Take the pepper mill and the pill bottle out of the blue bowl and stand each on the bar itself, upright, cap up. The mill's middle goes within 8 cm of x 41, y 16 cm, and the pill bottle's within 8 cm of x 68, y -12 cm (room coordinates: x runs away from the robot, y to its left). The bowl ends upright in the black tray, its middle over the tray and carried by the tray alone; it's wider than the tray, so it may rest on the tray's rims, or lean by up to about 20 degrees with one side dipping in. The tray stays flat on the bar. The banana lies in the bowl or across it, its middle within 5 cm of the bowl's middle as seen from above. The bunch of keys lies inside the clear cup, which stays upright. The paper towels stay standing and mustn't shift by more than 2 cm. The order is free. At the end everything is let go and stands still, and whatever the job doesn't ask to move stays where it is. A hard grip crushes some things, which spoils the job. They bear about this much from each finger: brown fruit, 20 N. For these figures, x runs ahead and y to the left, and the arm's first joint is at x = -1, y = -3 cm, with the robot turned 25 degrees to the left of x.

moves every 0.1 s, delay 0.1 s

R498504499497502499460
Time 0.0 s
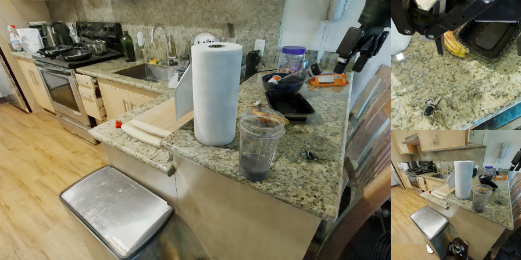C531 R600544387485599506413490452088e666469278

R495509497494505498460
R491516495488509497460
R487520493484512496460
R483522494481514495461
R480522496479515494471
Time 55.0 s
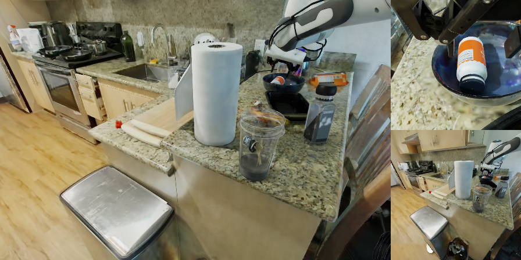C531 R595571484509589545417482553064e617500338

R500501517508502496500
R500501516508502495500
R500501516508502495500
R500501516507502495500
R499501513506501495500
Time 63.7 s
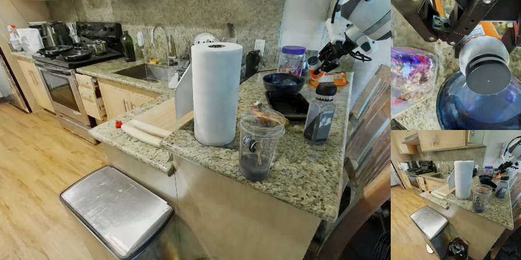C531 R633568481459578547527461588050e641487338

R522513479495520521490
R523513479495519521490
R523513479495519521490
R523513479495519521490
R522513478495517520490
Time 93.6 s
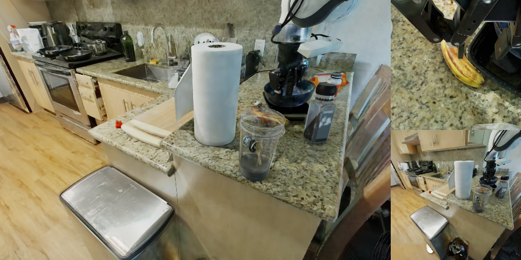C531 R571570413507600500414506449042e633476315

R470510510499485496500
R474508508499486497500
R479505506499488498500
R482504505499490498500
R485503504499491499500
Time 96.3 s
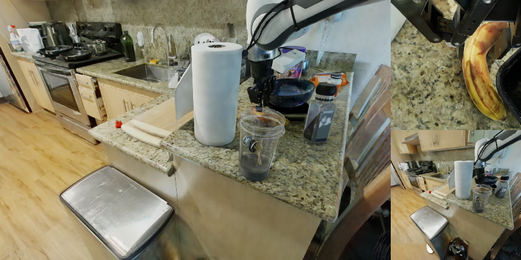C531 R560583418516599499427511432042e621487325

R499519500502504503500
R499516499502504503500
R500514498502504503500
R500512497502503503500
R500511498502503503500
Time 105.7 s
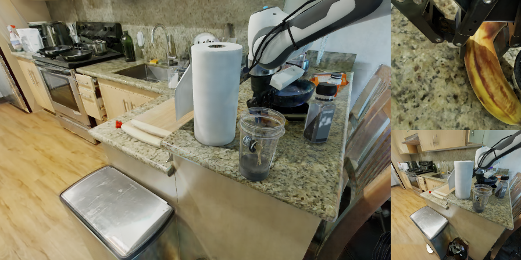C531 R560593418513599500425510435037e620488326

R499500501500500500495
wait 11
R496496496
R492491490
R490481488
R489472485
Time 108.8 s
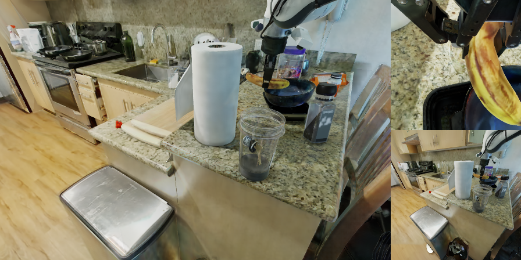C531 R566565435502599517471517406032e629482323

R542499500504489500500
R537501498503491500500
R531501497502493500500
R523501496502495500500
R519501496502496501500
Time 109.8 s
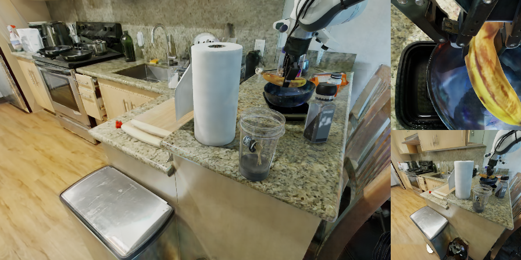C531 R585567440500598520482519404032e637478321

R511499496
R509499495
R506498494
R504498493
R503497493
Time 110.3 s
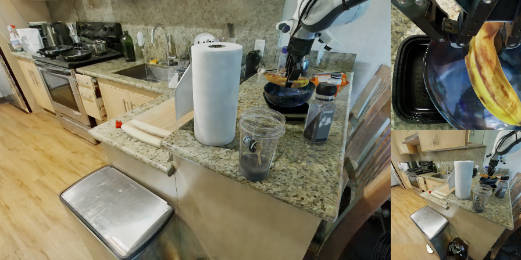C531 R587567440500598520482519404032e637477320

R503497493
R503497493
R502498495
R501499497
hold
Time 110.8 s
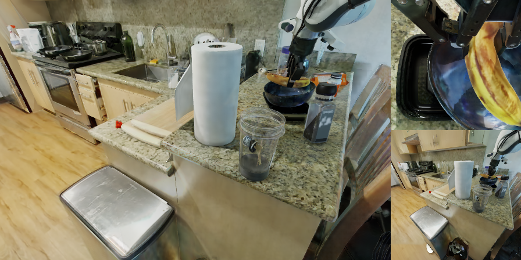C531 R588566438499598521484520403032e638476319

hold
R499501502
R499501502
R499501502
R499501502
R499501502
R499501502
R499501502
R499501502
R499501502
R499501502
R499501502
R499500502
R499500502
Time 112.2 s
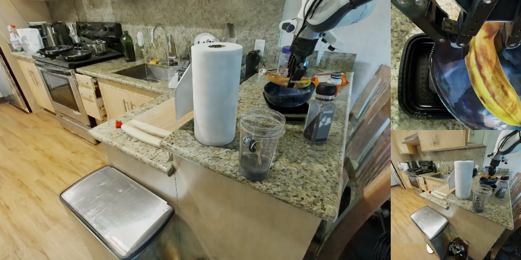C531 R588567438499598521484520403032e639476318

R499499502
R499499502
R499499501
hold
hold
hold
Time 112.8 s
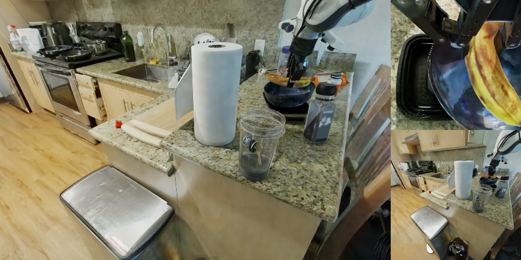C531 R587567439499598521484520403032e638477319

hold
R500509499
R500516499
R500518499
R500519499
R501518498
R501516497
R502514496
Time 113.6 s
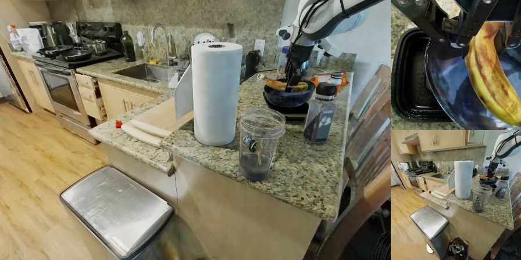C531 R587573440499598520484520403032e637478321

R502512496
R502511495
R502511495
R502511495
R502509495
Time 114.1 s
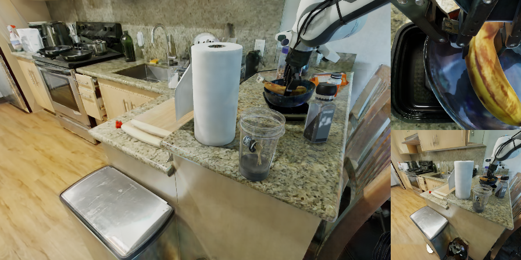C531 R587576440499598521484520403032e636478322

R502507495
R502505495
R502503495
R502502495
R502501495
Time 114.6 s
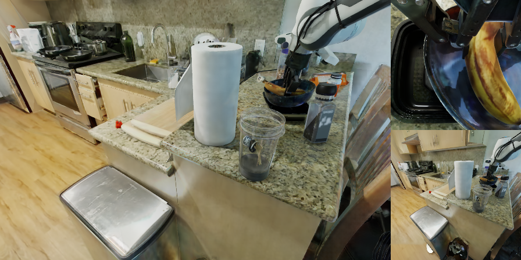C531 R587578440499598521484520403032e636479322

R502499496
R502498496
R502498496
R501498497
R501498498
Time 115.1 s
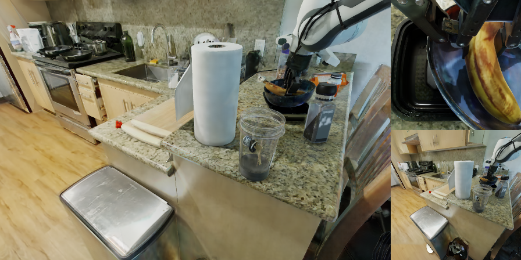C531 R587578439499598521484520403032e637478322

hold
hold
hold
hold
R499500501500501500514
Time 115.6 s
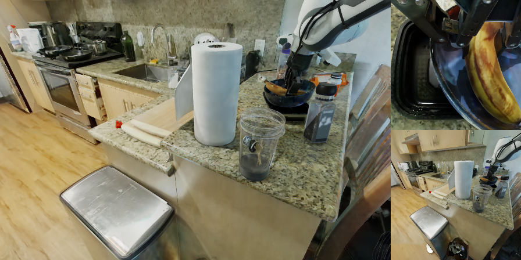C531 R588578438499598521484520403032e637478321

R499500501500501500514
R499500501500500500512
hold
hold
hold
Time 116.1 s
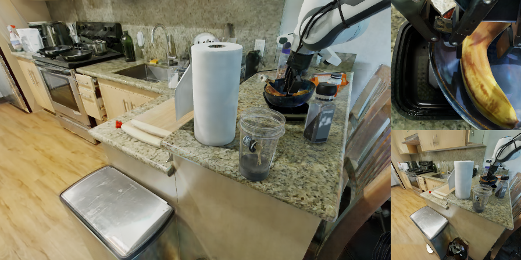C531 R588577438499598521483520404047e637478321

hold
hold
hold
hold
hold
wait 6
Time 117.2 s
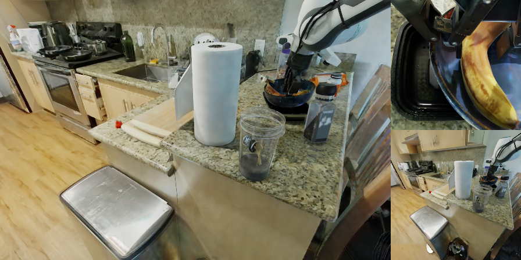C531 R587578438499598521483520403047e637478321

hold
R500499502
R500499502
R500499502
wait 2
R501489499
R501477498
R502458493500500499540
R504443487500500499540
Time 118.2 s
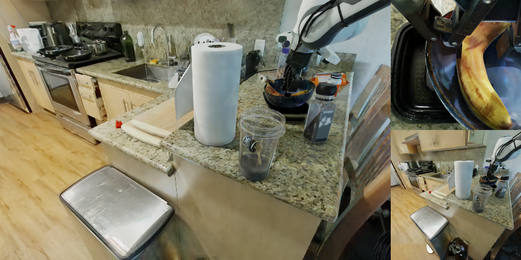C531 R587574440498598522483521404050e638477320

R506433479499500499539
R508429473499500499529
R509440472500500499520
R509451473500500498511
R508472479
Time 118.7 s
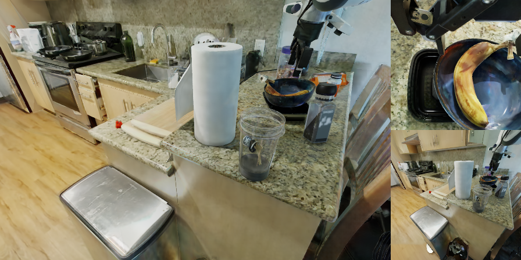C531 R587551434497598522483521404088e641474314

R506487485
R505497490
R505501492
R505501493
R505501493
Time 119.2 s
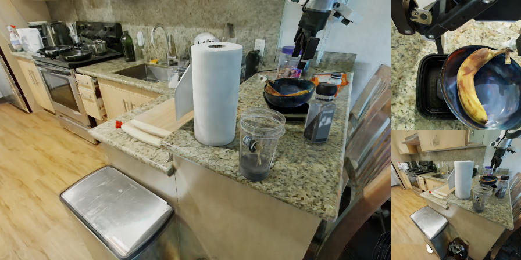C531 R588548432497598521484521403088e643472311

R504500493
R503500494
R503499495
R503499496
R503498497
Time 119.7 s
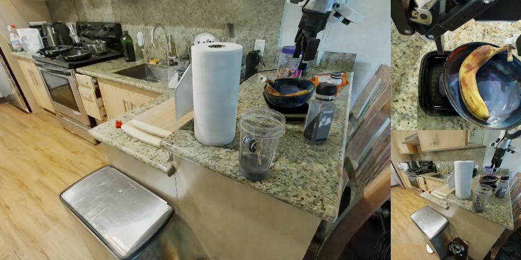C531 R588548431499598521484521404088e643472310

R502499498
hold
hold
hold
R499500502
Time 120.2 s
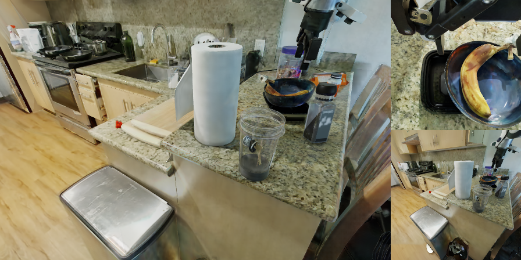C531 R589548430499598521483521404088e644472309

R499500502
R499500502
R499500502
R499500502
R499500502
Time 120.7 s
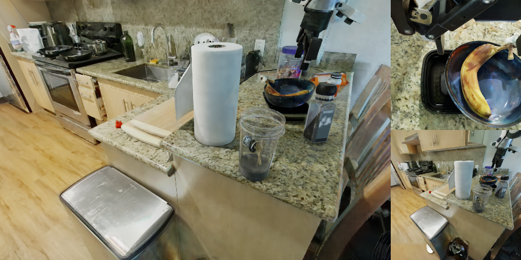C531 R589548430499598521483521404088e644472309

R499500502
R499500502
R499500502
R499500502
R499500502
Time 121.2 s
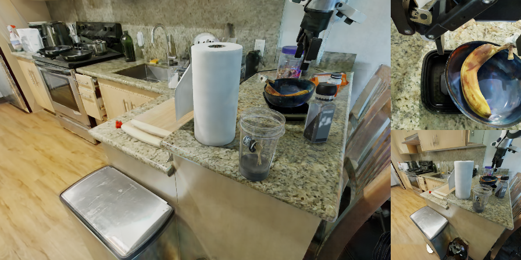C531 R589548430499598521483521404088e644472309

R499500502
R499500502
R499500502
R499500502
R499500502
R499500502
R499500502
R499500502
R499500502
done
